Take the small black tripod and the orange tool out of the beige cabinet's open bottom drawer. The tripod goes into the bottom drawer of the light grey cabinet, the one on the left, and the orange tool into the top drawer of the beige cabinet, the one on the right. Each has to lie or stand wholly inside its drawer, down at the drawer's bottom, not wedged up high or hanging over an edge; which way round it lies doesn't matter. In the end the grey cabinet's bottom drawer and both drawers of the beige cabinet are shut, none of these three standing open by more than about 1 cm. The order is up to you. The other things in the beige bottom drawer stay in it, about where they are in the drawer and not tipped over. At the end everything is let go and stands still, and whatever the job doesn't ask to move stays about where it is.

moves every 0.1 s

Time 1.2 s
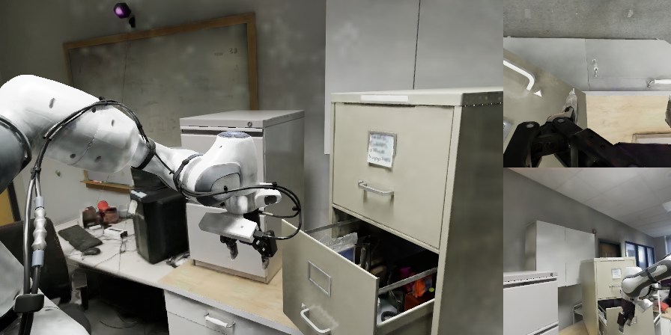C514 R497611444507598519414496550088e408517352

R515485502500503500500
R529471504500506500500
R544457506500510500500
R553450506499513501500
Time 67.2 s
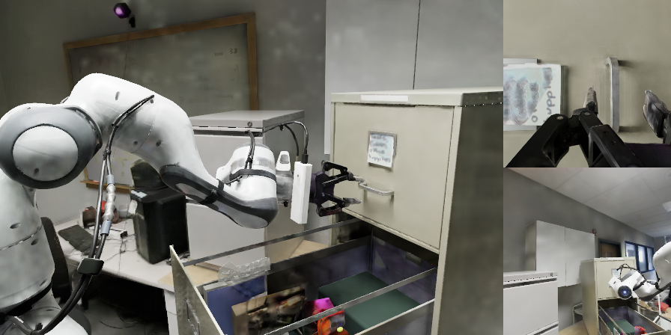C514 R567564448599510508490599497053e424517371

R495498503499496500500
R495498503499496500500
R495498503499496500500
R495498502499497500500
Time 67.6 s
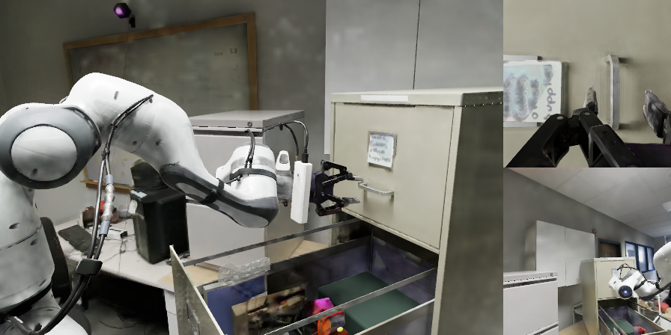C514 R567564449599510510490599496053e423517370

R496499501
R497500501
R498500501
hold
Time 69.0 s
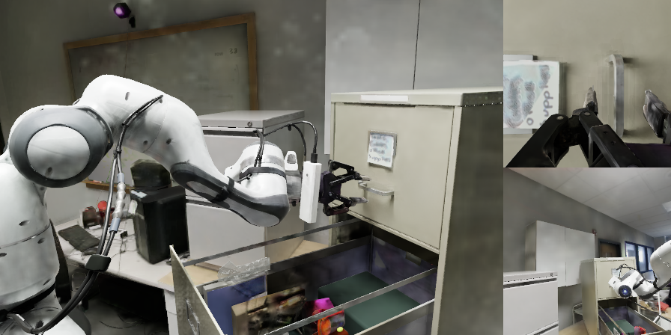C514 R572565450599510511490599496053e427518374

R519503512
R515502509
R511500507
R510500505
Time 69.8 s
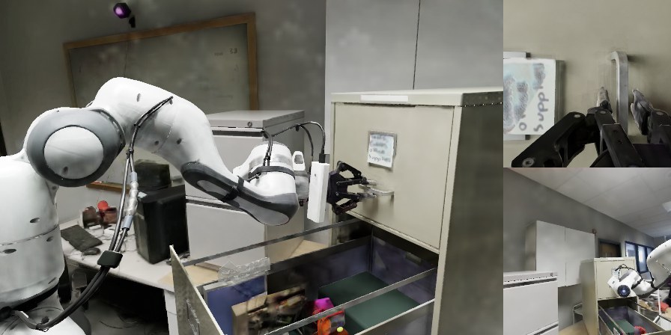C514 R577565452599510512490599496025e430519377

R502500504500500499471
R500500503500500499481
R495499500500500500490
R488498496500501500490
R482498493499501501490
R477498490
R468499486499502502490
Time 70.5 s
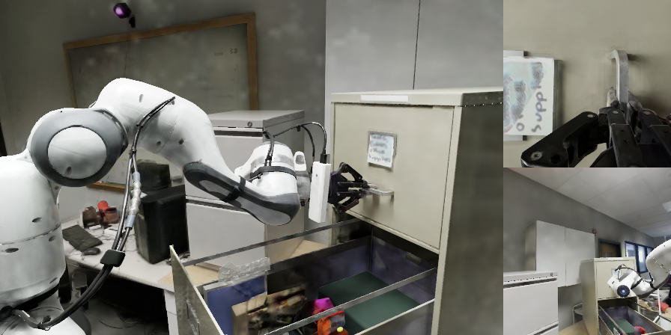C514 R577566452599510512490599495011e430519378

R459499481498503502490
R448499475498504503490
R439499471497505504490
R432499467497506504490
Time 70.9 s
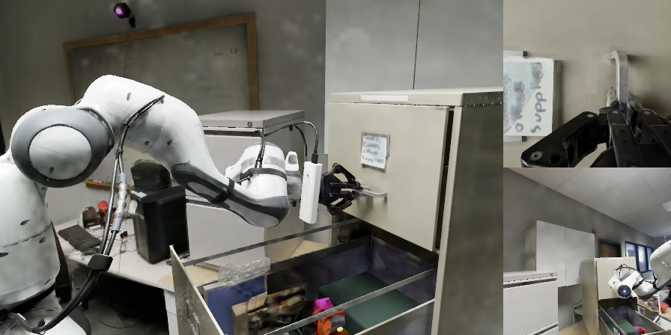C514 R571566449599512510488599495011e426518373

R428499465497506504490
R433499468497505504490
R432499467497505504490
R432499467497505504490
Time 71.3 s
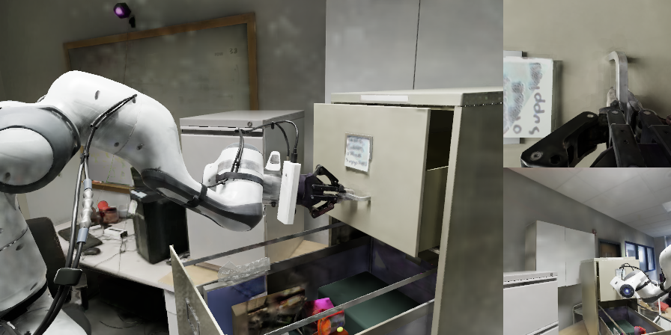C514 R559566443599515506485599493011e417516364

R437499470497504503490
R435499469497504503490
R433499468497504504490
R438499470497504503490
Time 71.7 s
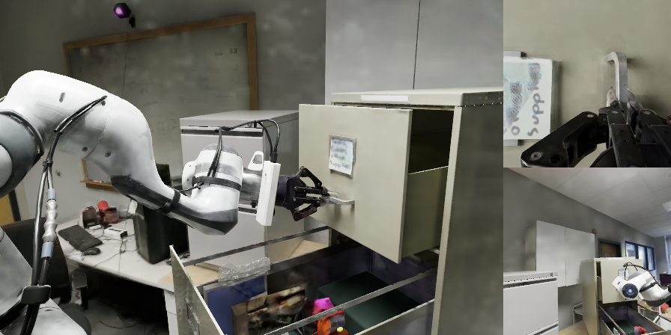C514 R548566438598519503482598492011e410516355

R437499470497504503490
R439499471497504503490
R448499475497504502490
R451499477497503501490
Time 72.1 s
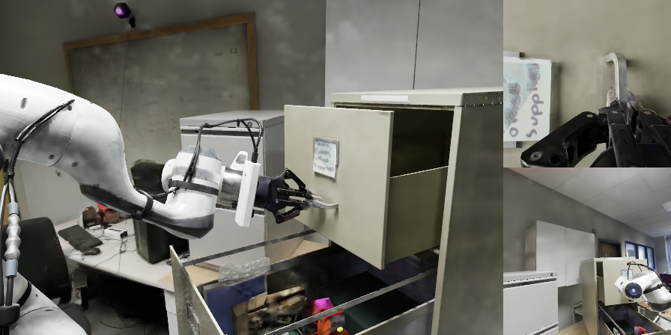C514 R538566433598521500479597491012e402518347

R454499479498503501490
R460499482498503501490
R462499483498502501490
R464499484
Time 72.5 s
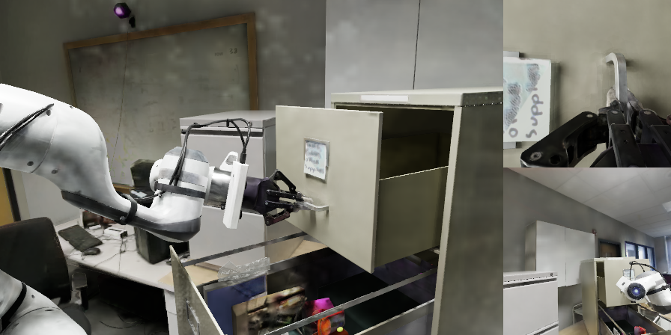C514 R532566430598522499478597491012e398520343

R467499486
R469499487
R470499487
R476499490
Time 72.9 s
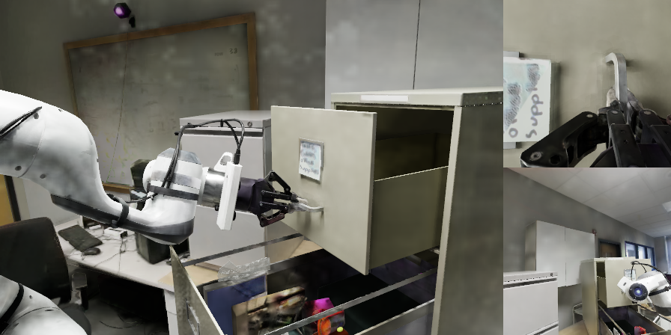C514 R529566428598522499478597491012e396521340

R481499492
R483499494
R486499495
R489499496
R489499497
R489499497
R489499497
R489499497
R489499497
R489499496
R489499497
R489499496
R489499496
R489499497
R489499496
R489499496
R489499496
R489499497
R489499496498502500539
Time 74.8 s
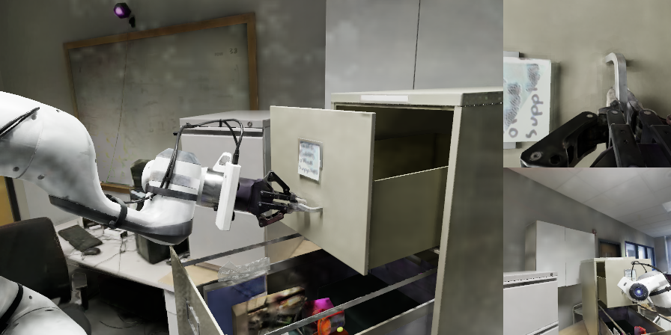C514 R529566428598522499478597491012e395521340

R488499496498502500539
R486499495498502500538
R488500491498502500528
R485502486498501500519
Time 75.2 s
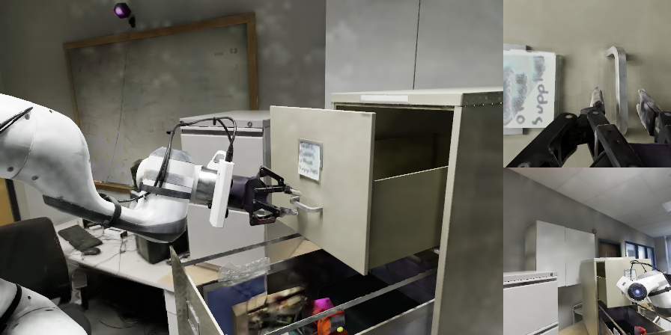C514 R525565429598522499478597491045e394522338

R482503482499501500510
R482504482500506503500
R484505482502511506500
R485508485504516509500
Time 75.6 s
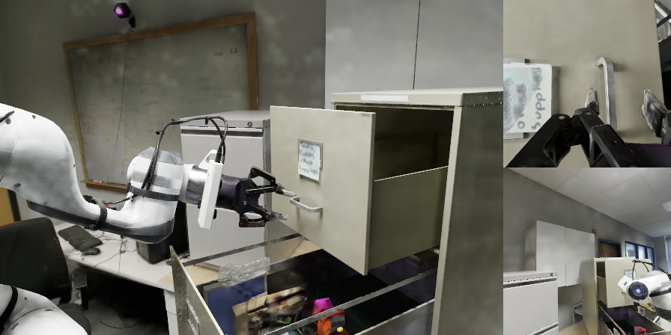C514 R520566425597525494474596494051e391524335

R486512489505519511500
R488516493506520513506
R492518497506521514506
R497522500507521515505
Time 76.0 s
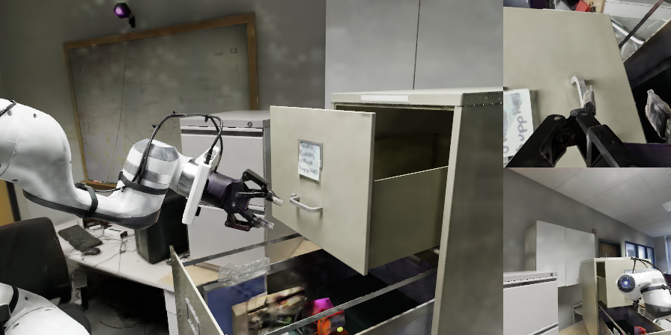C514 R514570422589539478462592508057e392523338

R500525502508521515500
R505527504509521514500
R508528505511521514500
R511530505513520514500
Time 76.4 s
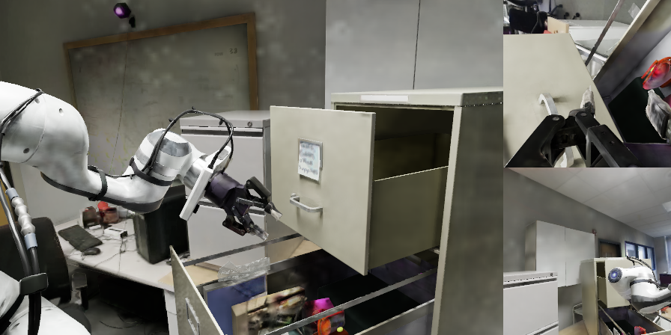C514 R512578423577555467451584524058e397519345

R514530504514520514500
R518531500515519514505
R520530498516519513505
R521530496518518513506
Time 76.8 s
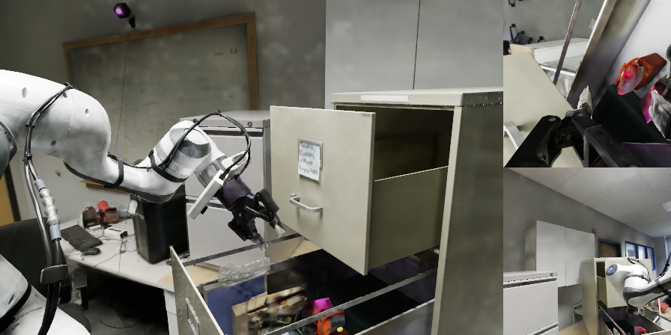C514 R513587423561571465444570544063e403517351

R522530496520517512500
R523529494522516510500
R524528491523515509500
R524527488523515507500
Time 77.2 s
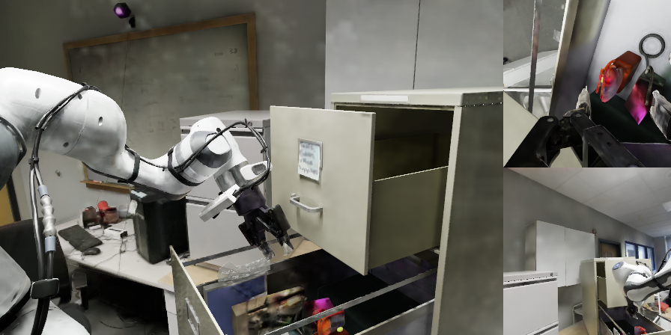C514 R516595422547584473444552565065e406517351

R524526486524514506500
R524526484525514504500
R523526483526514502500
R521525481526514500500
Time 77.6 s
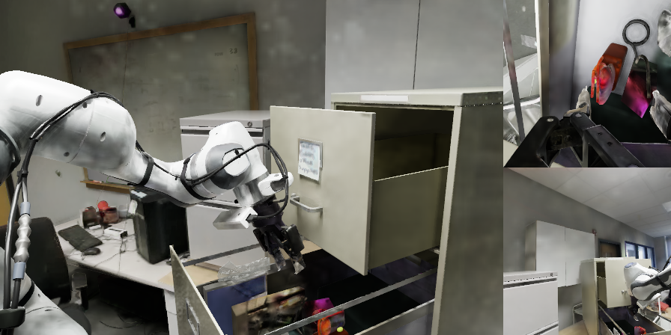C514 R522602419540591489450532581065e407517349

R519525481525515498500
R513518484519511498500
R511518488516510497500
R510517491514509497500
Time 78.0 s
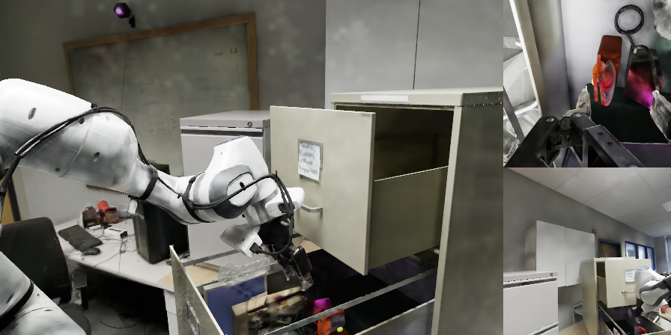C514 R526608416541591502459517589065e407518347

R511517492513509497500
R511516491511508498500
R510512491508507499500
R510510492507506499500
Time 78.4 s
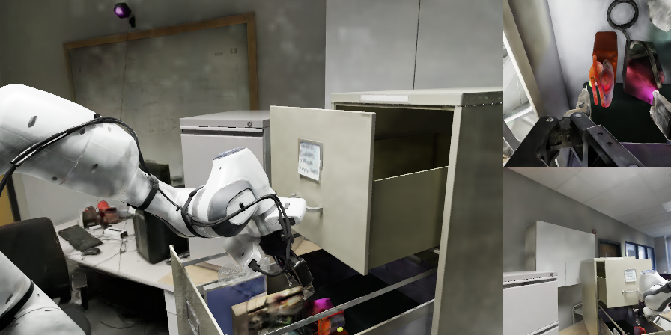C514 R527611415542590508463509592065e407518346

R511510494506506498500
R512512494506506498500
R512513493506506498500
R513514493506506498500
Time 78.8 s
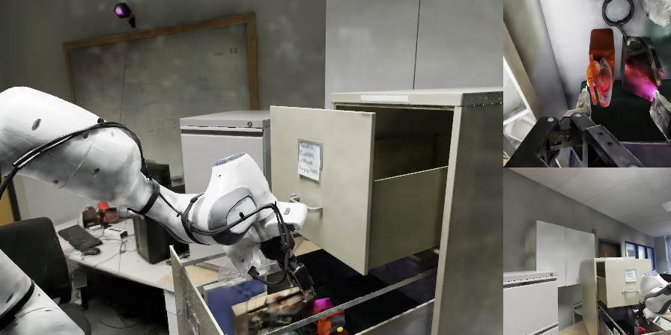C514 R528613416544589511466505594065e408518346

R512511492504505499500
R510508492503505499500
R509505492502504499500
R509504492502504499500
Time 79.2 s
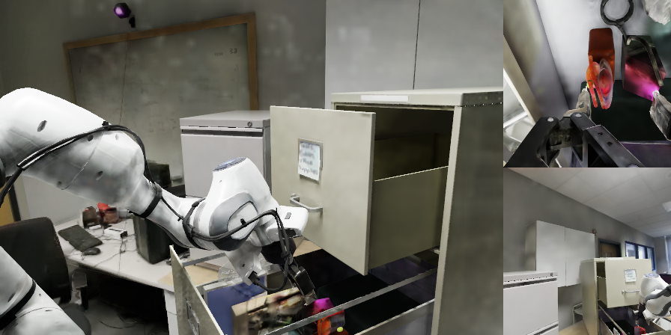C514 R528614416544589512467503594065e408518347

R509504492502503499500
R508504492502503499500
R507504493501503499500
R505503495
